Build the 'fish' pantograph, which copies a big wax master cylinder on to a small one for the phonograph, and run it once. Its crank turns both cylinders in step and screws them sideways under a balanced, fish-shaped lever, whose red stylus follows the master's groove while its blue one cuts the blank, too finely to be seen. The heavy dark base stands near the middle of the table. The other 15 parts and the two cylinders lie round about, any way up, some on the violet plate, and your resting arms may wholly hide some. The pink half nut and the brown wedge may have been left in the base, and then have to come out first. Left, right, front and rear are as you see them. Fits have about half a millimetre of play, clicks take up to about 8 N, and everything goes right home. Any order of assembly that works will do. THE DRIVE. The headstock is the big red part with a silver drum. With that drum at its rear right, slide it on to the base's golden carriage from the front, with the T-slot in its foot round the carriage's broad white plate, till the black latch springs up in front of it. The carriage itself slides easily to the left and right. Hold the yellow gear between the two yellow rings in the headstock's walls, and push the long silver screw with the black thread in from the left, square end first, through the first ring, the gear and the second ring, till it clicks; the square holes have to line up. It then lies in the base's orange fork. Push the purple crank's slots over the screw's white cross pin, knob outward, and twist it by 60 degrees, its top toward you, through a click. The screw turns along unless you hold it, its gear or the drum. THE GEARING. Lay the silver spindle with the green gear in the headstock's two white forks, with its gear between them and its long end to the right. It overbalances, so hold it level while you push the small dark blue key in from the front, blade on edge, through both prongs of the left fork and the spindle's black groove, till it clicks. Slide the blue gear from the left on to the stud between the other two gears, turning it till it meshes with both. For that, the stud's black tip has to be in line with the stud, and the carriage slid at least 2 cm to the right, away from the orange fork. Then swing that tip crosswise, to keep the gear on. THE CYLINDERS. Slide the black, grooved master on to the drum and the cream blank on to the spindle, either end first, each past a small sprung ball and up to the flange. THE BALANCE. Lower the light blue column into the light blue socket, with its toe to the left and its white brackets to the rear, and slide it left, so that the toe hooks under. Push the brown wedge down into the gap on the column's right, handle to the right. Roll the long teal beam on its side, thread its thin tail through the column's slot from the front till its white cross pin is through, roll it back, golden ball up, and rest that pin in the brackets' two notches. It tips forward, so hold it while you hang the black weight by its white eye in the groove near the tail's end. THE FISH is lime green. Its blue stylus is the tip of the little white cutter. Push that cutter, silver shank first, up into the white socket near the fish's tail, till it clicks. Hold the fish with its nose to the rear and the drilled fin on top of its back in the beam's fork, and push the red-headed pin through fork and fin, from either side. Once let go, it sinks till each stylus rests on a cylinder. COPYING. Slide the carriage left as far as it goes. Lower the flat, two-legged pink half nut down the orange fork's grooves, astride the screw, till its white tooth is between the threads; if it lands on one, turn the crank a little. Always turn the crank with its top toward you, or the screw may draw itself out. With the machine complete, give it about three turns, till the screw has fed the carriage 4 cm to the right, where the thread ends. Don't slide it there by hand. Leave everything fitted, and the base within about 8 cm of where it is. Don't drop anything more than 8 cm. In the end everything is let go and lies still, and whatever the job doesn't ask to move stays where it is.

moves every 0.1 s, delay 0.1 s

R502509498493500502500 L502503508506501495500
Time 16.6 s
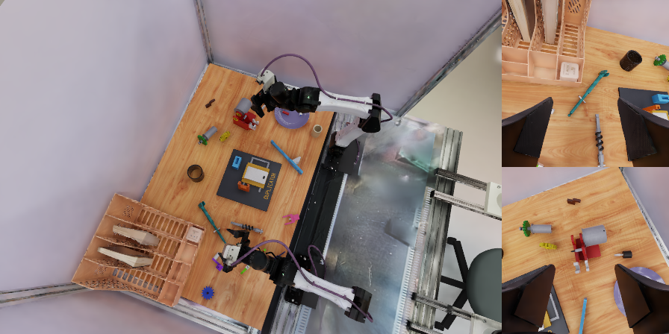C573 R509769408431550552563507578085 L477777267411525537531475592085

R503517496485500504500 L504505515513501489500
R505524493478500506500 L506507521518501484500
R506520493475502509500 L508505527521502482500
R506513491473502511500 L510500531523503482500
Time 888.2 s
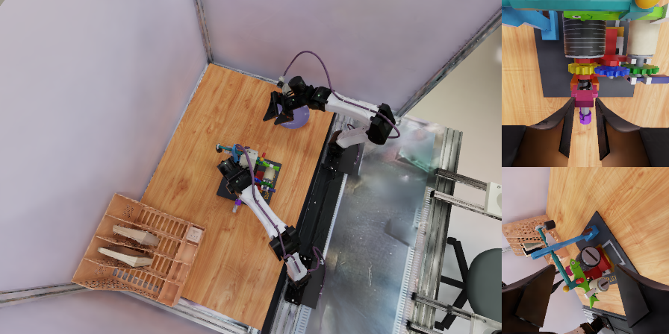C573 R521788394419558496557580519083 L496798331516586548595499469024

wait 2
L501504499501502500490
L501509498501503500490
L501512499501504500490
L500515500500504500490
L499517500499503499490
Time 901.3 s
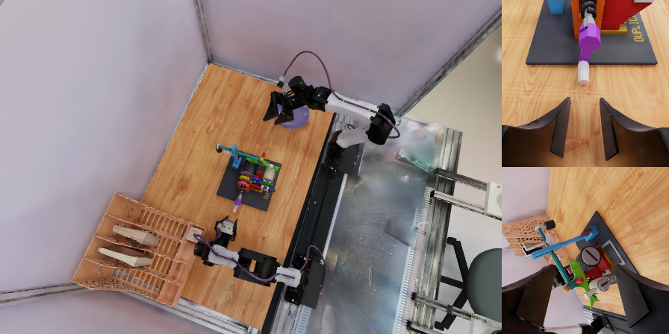C573 R521788394419558496557580519084 L483826296532523592595498468036

hold
L502499508
L504499515500499500500
L505499518
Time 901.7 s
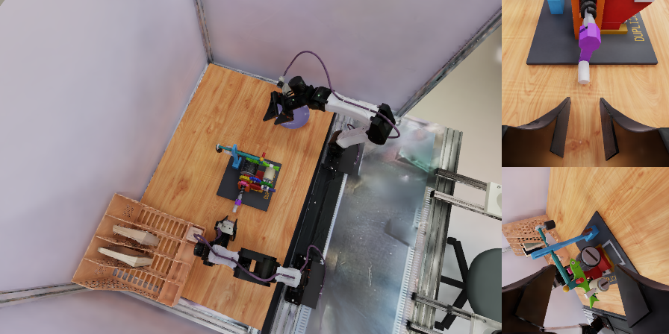C573 R521788394419558496557580519084 L482826296531523592595499468036

L509498520
L506495519
L505496516
L504496513
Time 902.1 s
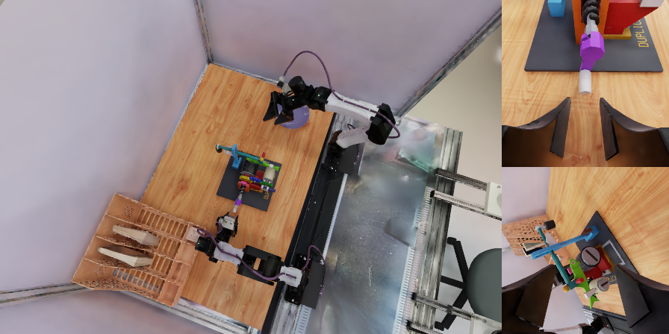C573 R521788394419558496557580519084 L484827300531523592595498469036

L505497512
L506496512
L508496512
L508496512
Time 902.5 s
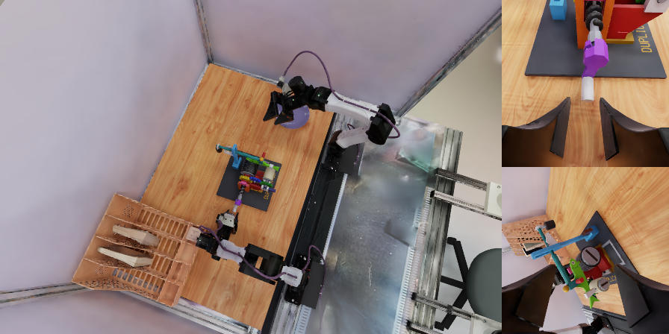C573 R521788394419558496557580519084 L484827303530523593595497470036

L506496509
L505497506
L505497504
L505498503
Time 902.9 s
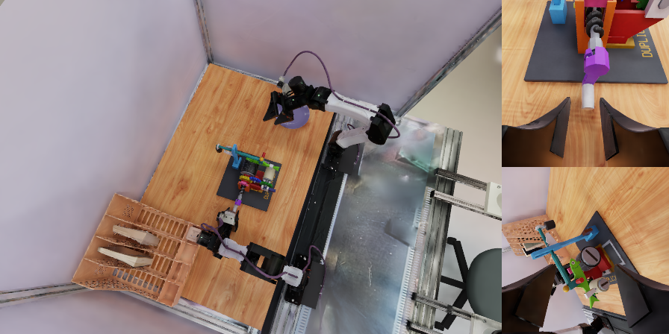C573 R521788394419558496557580519084 L484826305530522593595498470036

L506498502
L506498502
L505498502
L502499502
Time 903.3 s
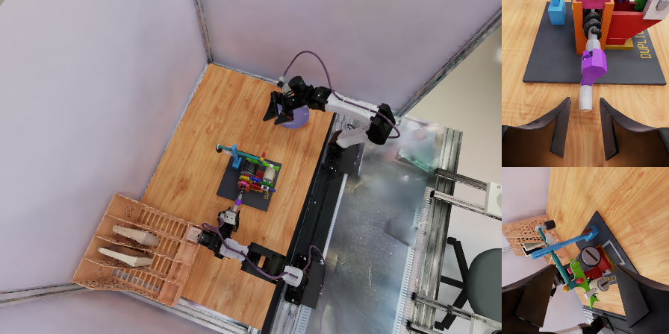C573 R521788394419558496557580519084 L485826305530522593595498469036

hold
L500503500
L500503499
L500503499
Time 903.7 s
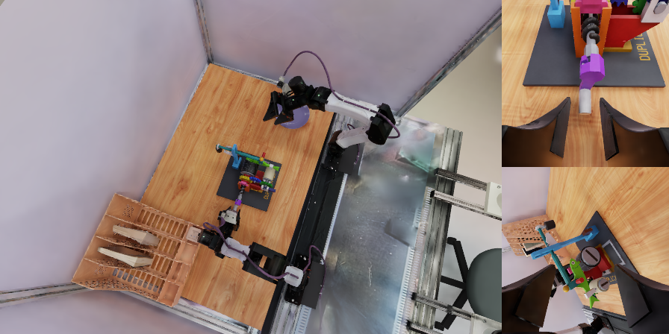C573 R521788394419558496557580519084 L486825306530522593595499469036

L500502499
hold
L500501499499500499465
L500501500499500499465
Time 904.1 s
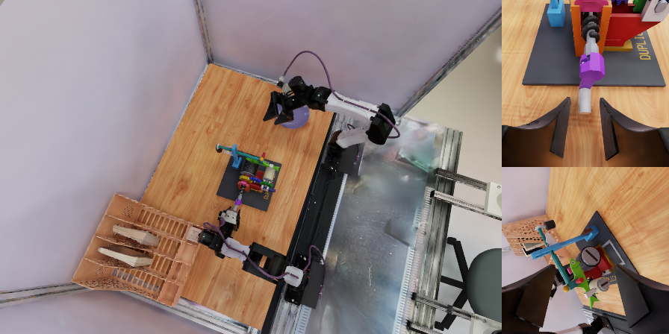C573 R521788394419558496557580519084 L486825306530523593595499469030

L500501500499500499477
L500500500500500499486
L500500500500500500486
L500500500500500500486
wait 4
L495499501
L490497503
L486494505
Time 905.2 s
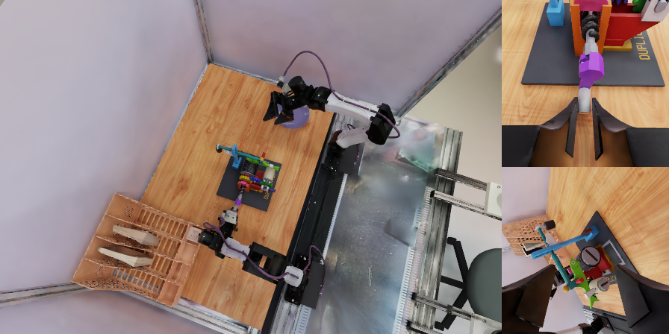C573 R521788394419558496557580519084 L486825306530523593595497470015

L483492506
L483490507
L484487507
L485481507
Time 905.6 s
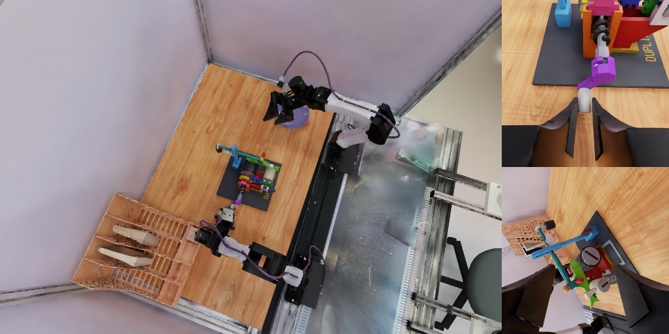C573 R521788394419558496557580519084 L482823307529525592595498470015

L487476507503501499490
L493473505503501499490
L499470503503501499490
L506468501503501499490
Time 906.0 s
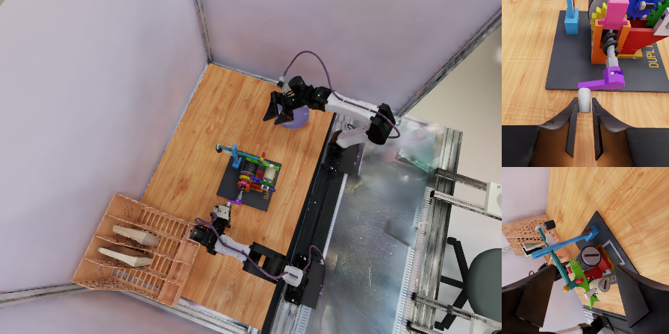C573 R521788394419558496557580519084 L478818308529526592596498470015

L510462500503502500490
L517461499504502500490
L525465498503502498490
L531477496503502496490
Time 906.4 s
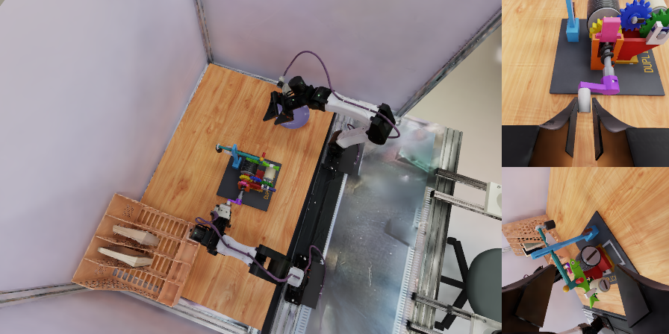C573 R521788394419558496557580519084 L479811308528526592596501470016

L535487494502502495490
L535498494502501495490
L534506494502501494490
L531514495502501495490
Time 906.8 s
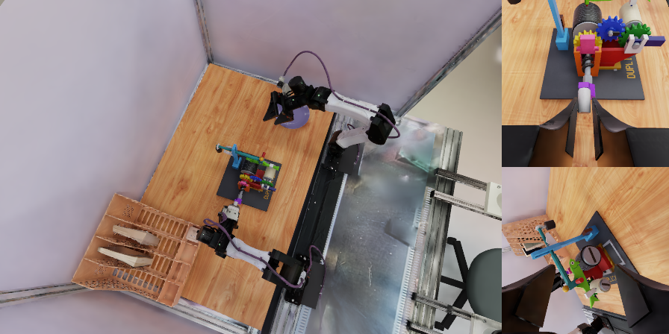C573 R521788394419558496557580519084 L488806306529525592595501470016

L525519497501501496490
L517523499
L511525501
L504525503
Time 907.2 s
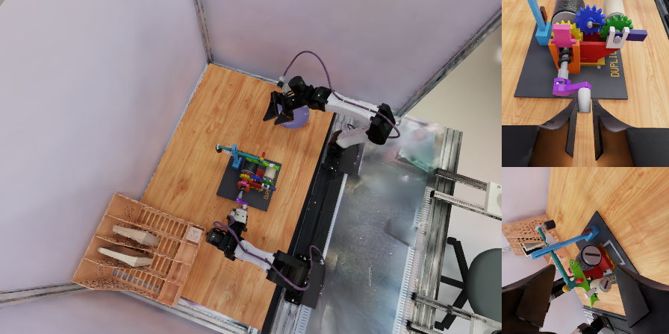C573 R521788394419558496557580519084 L496811304530525592595497469016

L500529504
L494531507
L489532508
L489522507
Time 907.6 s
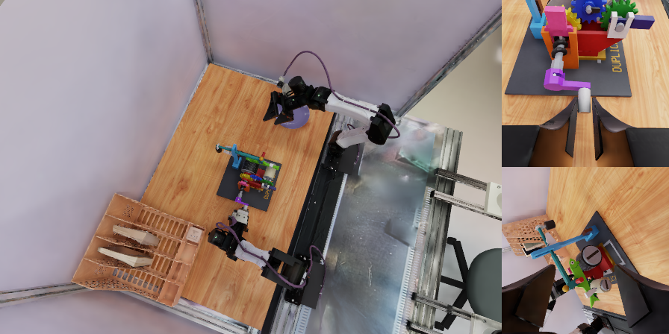C573 R521788394419558496557580519084 L497818304530524592595497470016

L486516508
L485511508
L483511509
L485509507
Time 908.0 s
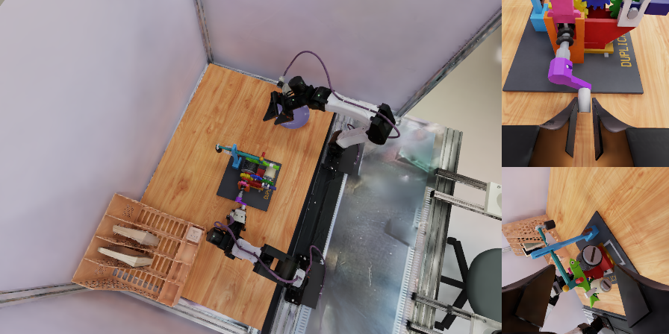C573 R521788394419558496557580519084 L494823306530524592595497469016

L486505507
L487503506
L485503507
L485502507
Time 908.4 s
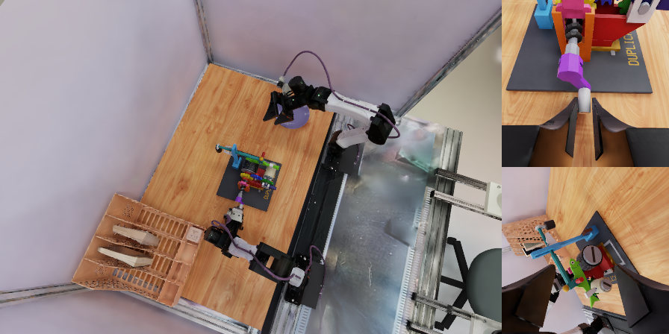C573 R521788394419558496557580519084 L492825307530524592595496469016

L484502507
L485501506
L487501505
L490500504
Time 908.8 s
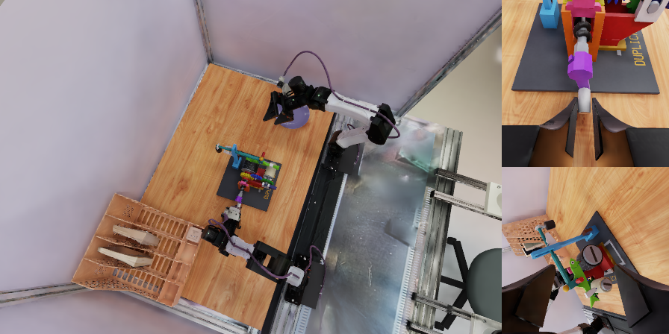C573 R521788394419558496557580519084 L489825308531524592595496469016

L492500503502500502490
L492500503503500502490
L492500503503500502490
L492500503503500502490
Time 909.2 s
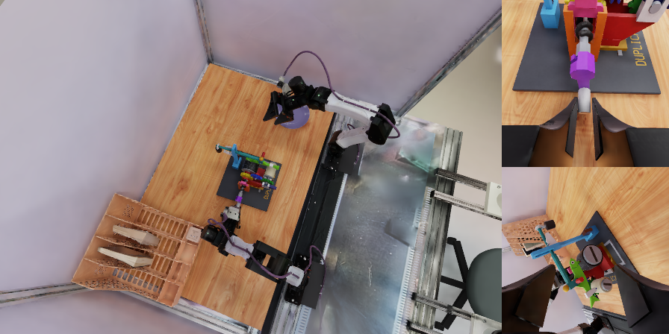C573 R521788394419558496557580519084 L489825308531524592595495469016

L492500503502500502490
L494500502
L497500501
hold
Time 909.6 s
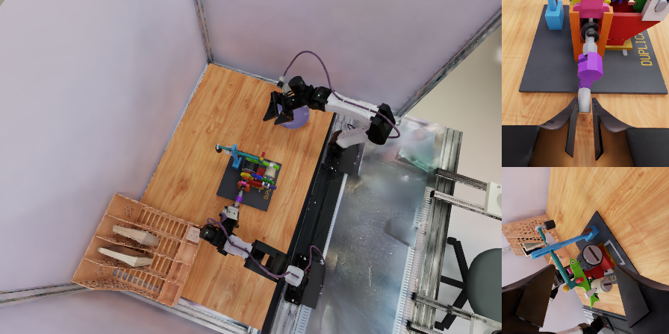C573 R521788394419558496557580519084 L487825309530524592595498469016

hold
hold
hold
L497499501
L492497503
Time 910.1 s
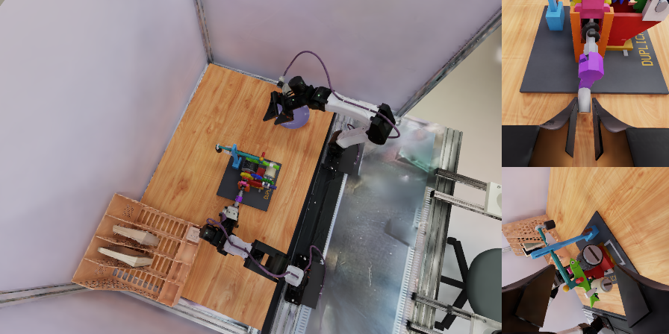C573 R521788394419558496557580519084 L487825309530523592595498469016

L489494504
L488493505
L490490504
L490487504
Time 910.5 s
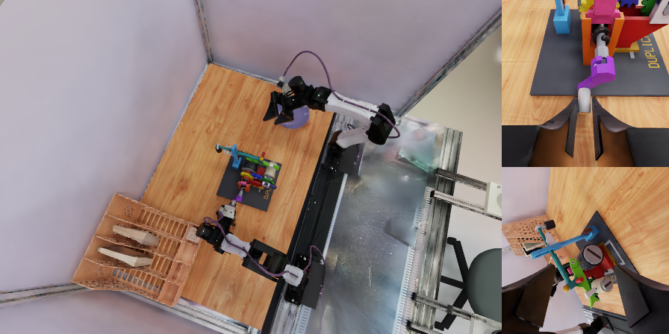C573 R521788394419558496557580519084 L483824311530523593595499469016

L490481504
L491477504
L496473502
L500470501
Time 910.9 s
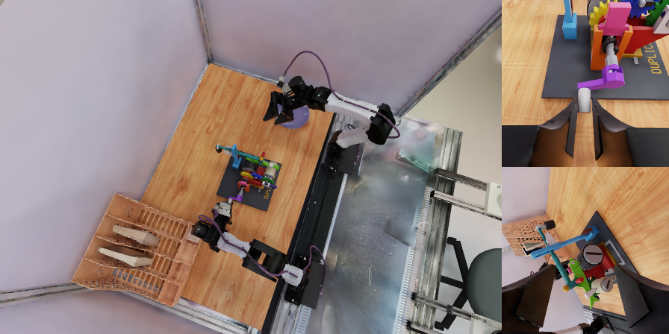C573 R521788394419558496557580519084 L480820312530523592595497469015

L506467499
L511462498
L518460496
L524463495
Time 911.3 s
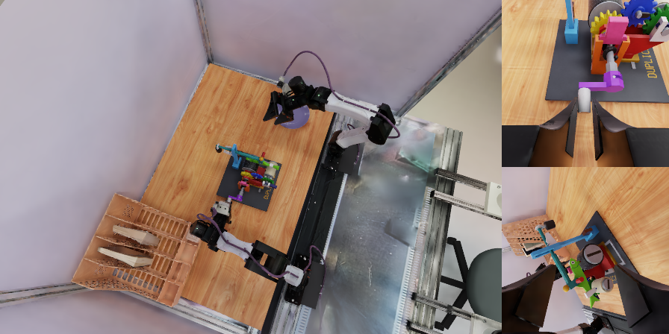C573 R521788394419558496557580519084 L479814312530523593595497470016

L532474493
L536484493
L538493493
L539500494
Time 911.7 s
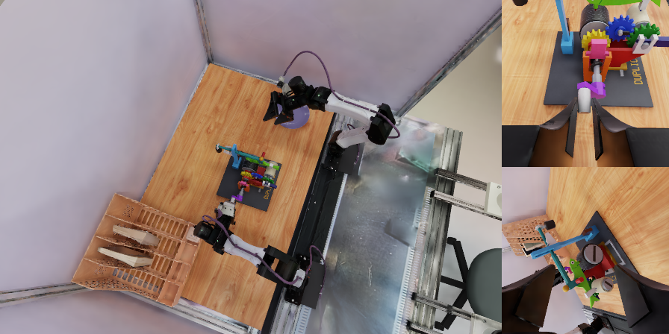C573 R521788394419558496557580519084 L485807310529523593596500471016

L537509495
L535517495498502497490
L530524496498501497490
L526530497497501497490
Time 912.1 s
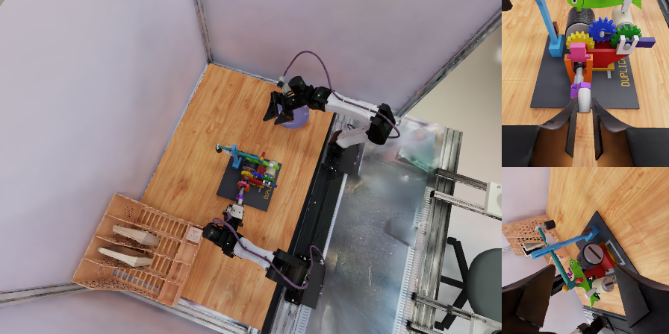C573 R521788394419558496557580519084 L493807309530521593595500469016

L518534499496500499490
L508535501496499502490
L499535504497499502490
L493535506498499503490
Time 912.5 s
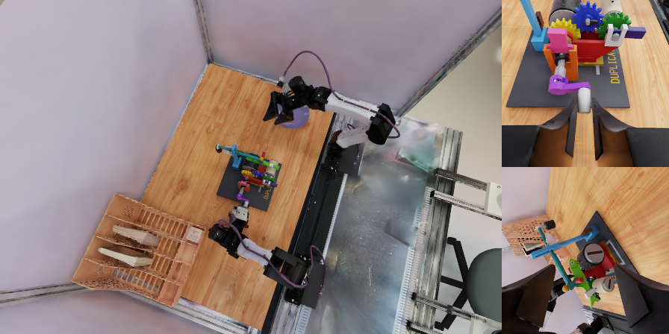C573 R521788394419558496557580519084 L498815308532520592595495468016

L486530508498498505490
L481523509499498506490
L477515510499499505490
L473510512498499504490
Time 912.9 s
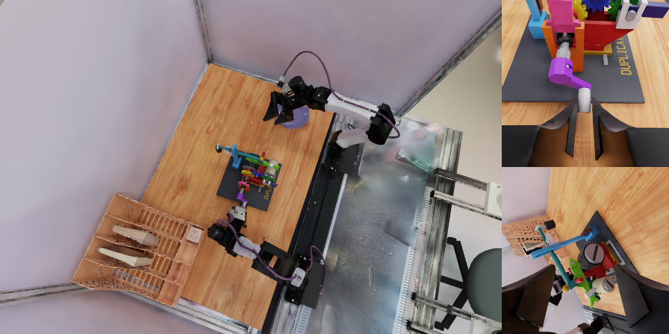C573 R521788394419558496557580519084 L495824310532521592595496468016

L472503511498499503490
L473497510498499503490
L476490508498499503490
L478485508
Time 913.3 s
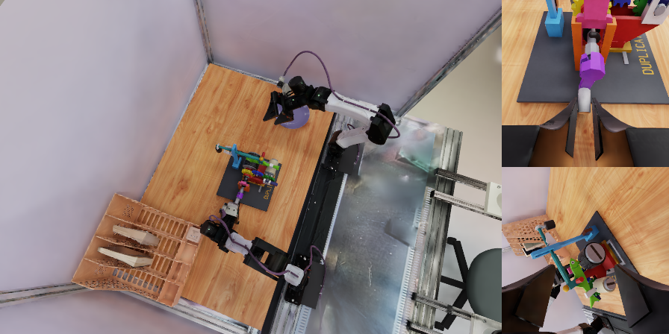C573 R521788394419558496557580519084 L487825314531521593595496469016

L484480506
L488477504
L495476502
L499473501
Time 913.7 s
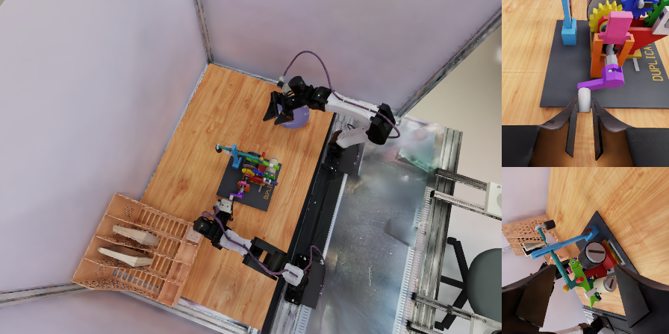C573 R521788394419558496557580519084 L481820316531522593595497469015

L504469499
L509464498
L515461496500500503490
L521462495
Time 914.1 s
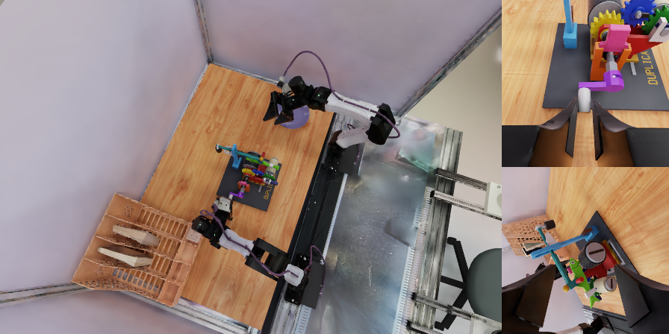C573 R521788394419558496557580519084 L481815316530523592595496470016

L529472494
L535483492
L537492492
L538498493
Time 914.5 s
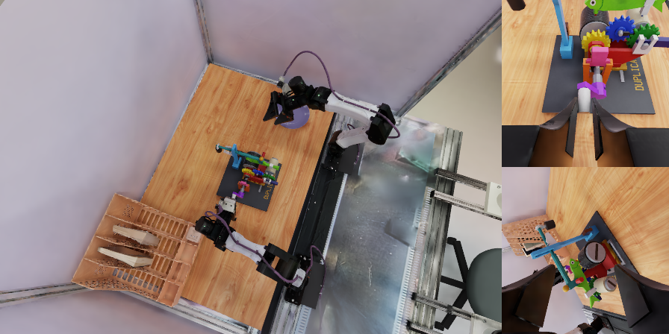C573 R521788394419558496557580519084 L486807314530522593595499470016

L536508494
L535515495
L529522496
L526528497497500499490
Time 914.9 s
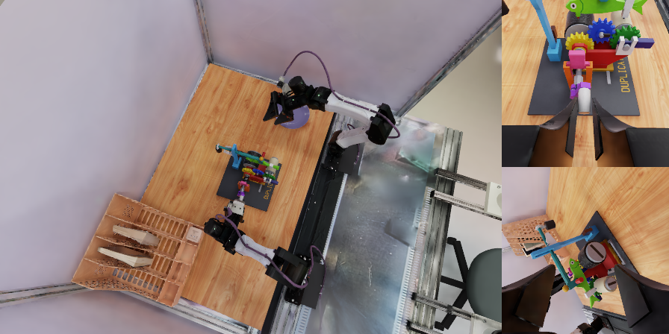C573 R521788394419558496557580519084 L494807312531521593595500469016

L517532498497499500490
L509534500497498501490
L501534503498498501490
L495535505498498502490
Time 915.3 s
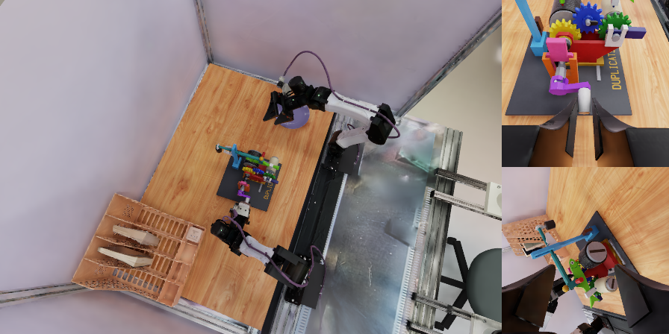C573 R521788394419558496557580519084 L499814312532520592595496468016

L494524504498498504490
L490517505499498505490
L489512505499499505490
L487513506499499504490
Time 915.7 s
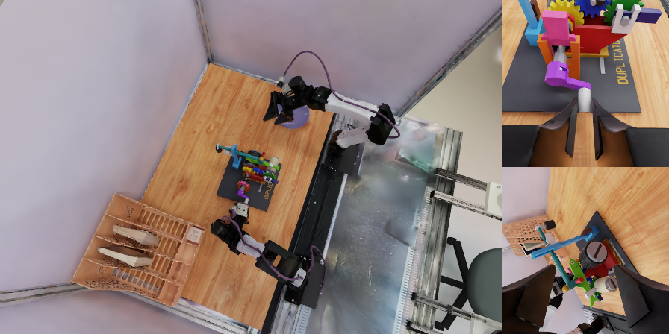C573 R521788394419558496557580519084 L498821313532521592595495468016

L488510505499499504490
L489506504499499504490
L489504503499499504490
L488504503499499504490
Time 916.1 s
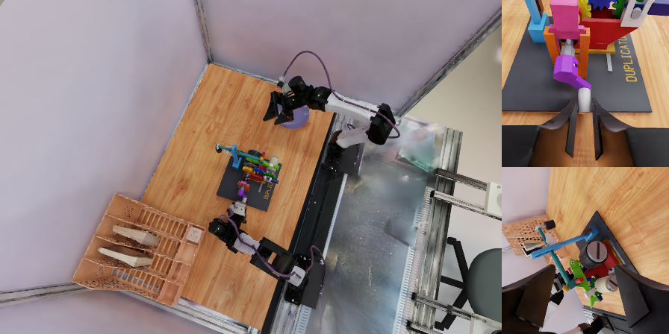C573 R521788394419558496557580519084 L495824314532521592595495468016

L488504503499499504490
L488503503499499504490
L489502503499499503490
L491502502499499503490
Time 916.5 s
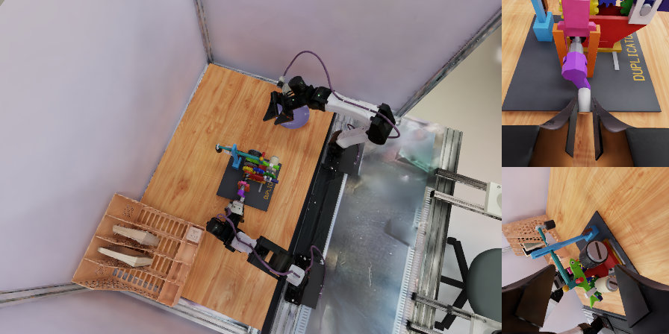C573 R521788394419558496557580519084 L493825315532521592595496468016

L494501501499499503490
L496501500499499503490
L497501500499499503490
L497500500499499503490
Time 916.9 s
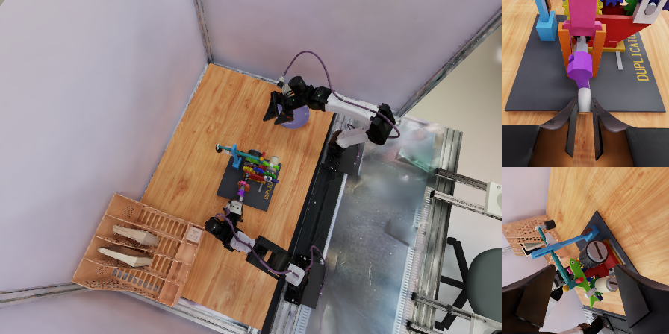C573 R521788394419558496557580519084 L492825315532521592595496468016

L497500500499499503490
L497500500499499503490
L497501500
L497500500
L498500500
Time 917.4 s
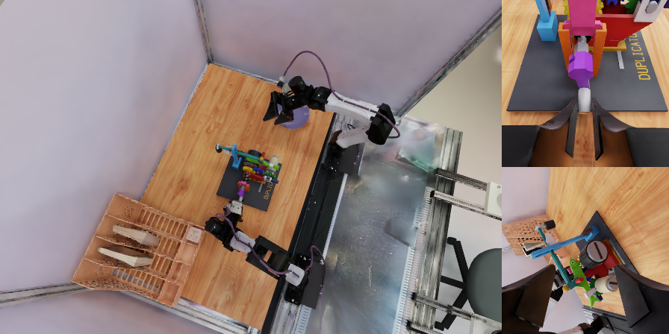C573 R521788394419558496557580519084 L491826315532522592595498468016

hold
hold
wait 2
L500500499499499500518
L500500499499499500518
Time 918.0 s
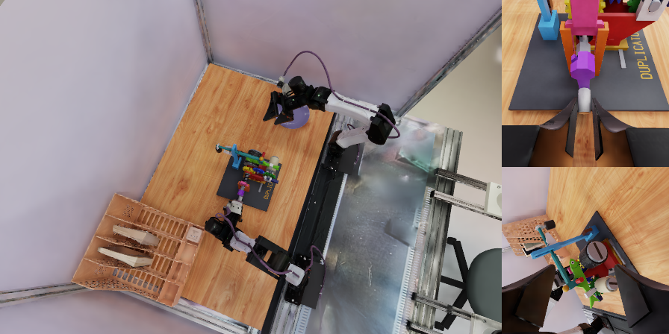C573 R521788394419558496557580519084 L491826315531522592595498469016

L500500499499499499517
L502497500
L503496500
L503496500
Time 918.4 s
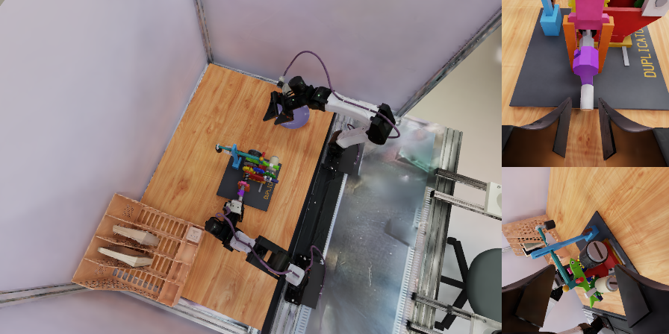C573 R521788394419558496557580519084 L490827315529525592596498471032

L503496500
L500495491
L497495483
L494490472
L490483465502502500500
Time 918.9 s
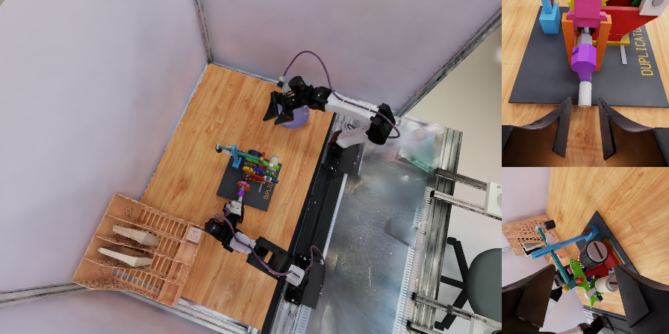C573 R521788394419558496557580519084 L490826313529525592596496471032

L493464469503503501500
L501449476503504500500
L508439482503505498500
L511434486503505497500
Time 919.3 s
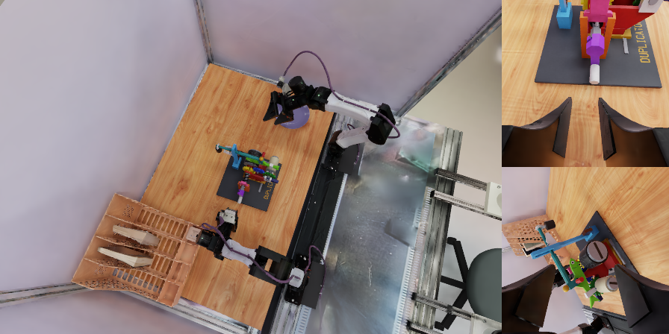C573 R521788394419558496557580519084 L483817304526527593596500473032

L511436486503504495500
L510439484502502493500
L511458488502502492500
L512475493502501493500
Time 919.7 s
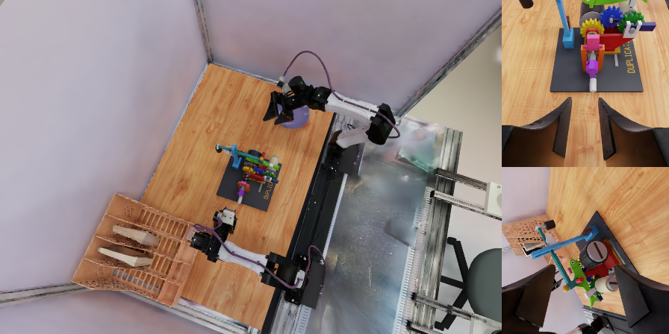C573 R521788394419558496557580519084 L482797300528527592595504470032

L513491497503501493500
L509497499503501494500
L507498500503501496500
L506498500503501496500
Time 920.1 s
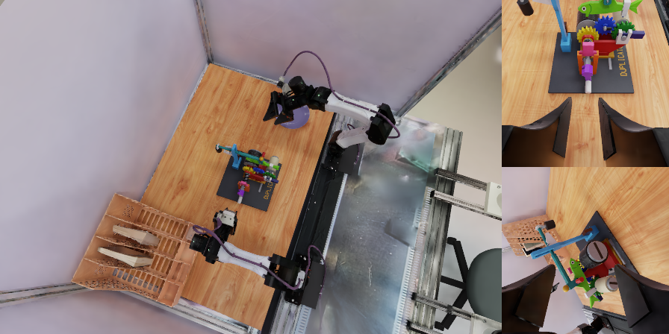C573 R521788394419558496557580519084 L484794299530527592595501469032

L503499500503500497500
L502500500502500497500
hold
L500503500
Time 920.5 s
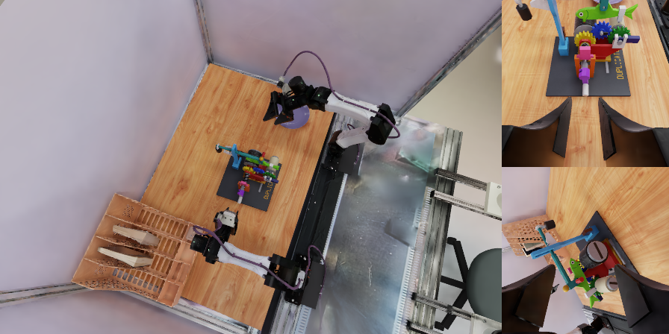C573 R521788394419558496557580519084 L485792299531524592595500468032

L500504500
L499504500
L499505500
L499505500
L499504500
L499504500
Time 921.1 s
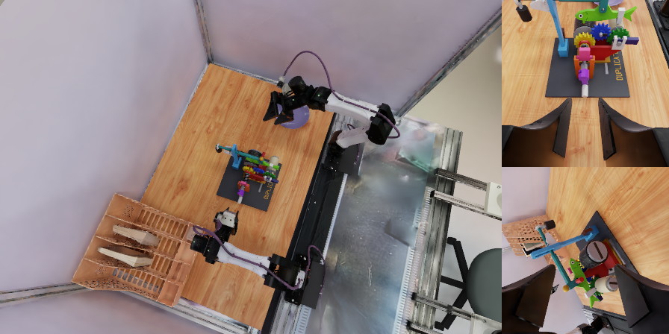C573 R521788394419558496557580519084 L486792299531523592595499468032

L500503499
hold
hold
hold
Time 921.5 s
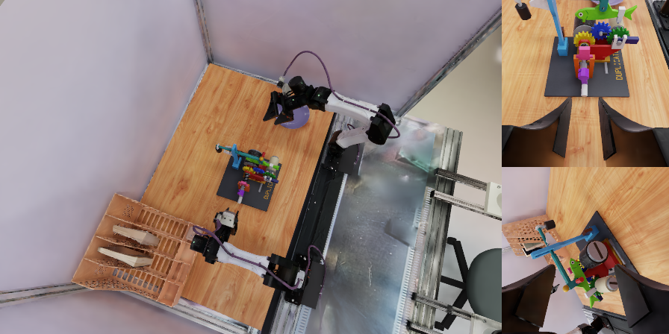C573 R521788394419558496557580519084 L486793299531523592595498469032

hold
hold
hold
hold
